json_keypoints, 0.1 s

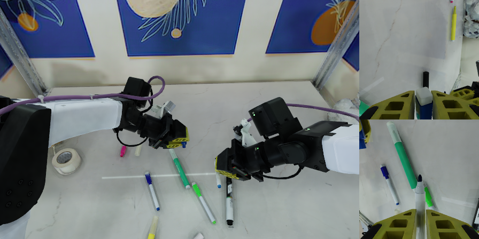R 309 -74 83, 20 62 -76, -11 -75 -65, 8. L 408 9 83, 0 -84 -54, -8 -54 84, 14. Camera 40 38 560, 68 -3 -73, -4 -100 0
{"right": {"points": [284.9, -148.1, 173.7, 310.8, -63.3, 91.7, 307.7, -84.3, 73.7]}, "left": {"points": [407.9, 109.7, 148.2, 406.5, -0.1, 97.1, 409.2, 18.1, 69.0]}}

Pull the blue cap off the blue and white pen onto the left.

{"right": {"points": [346.4, -185.0, 188.8, 374.6, -122.7, 89.7, 373.0, -140.2, 80.3]}, "left": {"points": [391.5, 151.7, 174.7, 386.9, 72.1, 84.5, 388.5, 88.0, 72.6]}}
